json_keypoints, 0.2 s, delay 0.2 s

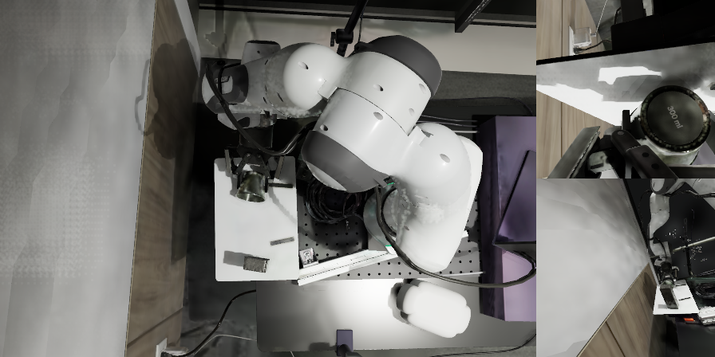R 346 -59 80, 5 82 -58, -99 13 9, 63. Camera 307 88 1312, 0 -13 -99, -100 -2 0
{"arm": {"points": [339.0, -157.1, 149.0, 386.3, -64.7, 76.0, 304.7, -53.9, 83.6]}}

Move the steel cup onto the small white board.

{"arm": {"points": [354.5, -160.2, 150.6, 385.7, -63.3, 83.8, 343.9, -57.8, 85.5]}}
